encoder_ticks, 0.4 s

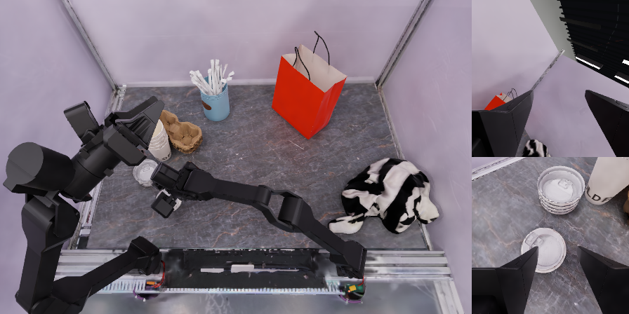R joints 70 137 118 -36 8 10, 226 252 74, 32 49 -81, 84 -54 1, 50. L joints -33 51 94 -29 13 -44, 162 155 591, 68 -69 25, -66 -42 62, 68. Camera -150 0 971, 49 4 -87, 1 -100 -4
2848,3606,3391,1639,2139,2163,50,1676,2624,3118,1723,2194,1553,68

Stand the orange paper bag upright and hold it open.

2834,3559,3359,1628,2129,2148,36,1676,2624,3118,1723,2194,1553,68
